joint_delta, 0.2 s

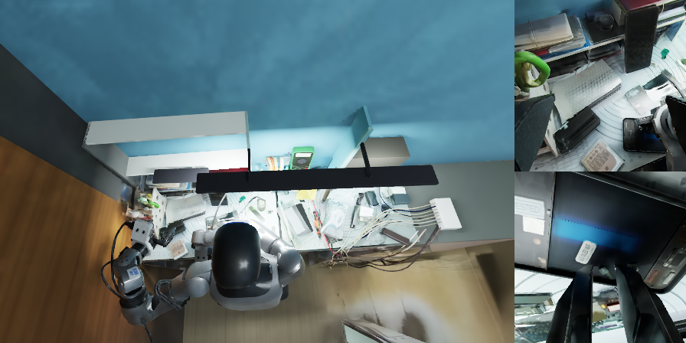R joints -90 28 92 38 -14 18 72, 147 162 18, 11 -2 -99, 13 99 0, 16. L joints 38 65 105 -36 -67 85 -51, 161 274 258, 76 -30 -58, -36 -93 1, 82. Camera -25 -38 1046, 42 -2 -91, -6 -100 -1

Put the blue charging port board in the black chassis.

R467456470421502526530499
